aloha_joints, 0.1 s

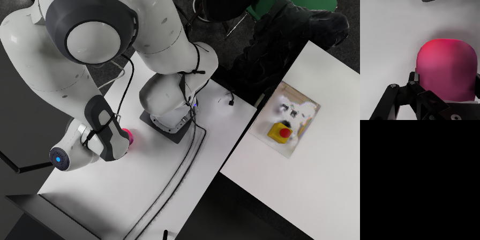R joints -105 -21 -105 -158 -36 142 21, -104 -288 42, 12 22 -97, 95 -30 5, 71. Camera 89 -130 954, -4 6 -100, 83 56 0
[-1.830, -0.365, -1.838, -2.757, -0.629, 2.486, 0.360, 0.81]

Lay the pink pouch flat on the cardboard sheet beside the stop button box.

[-2.238, -0.394, -1.299, -2.742, -0.528, 2.249, 0.341, 0.35]
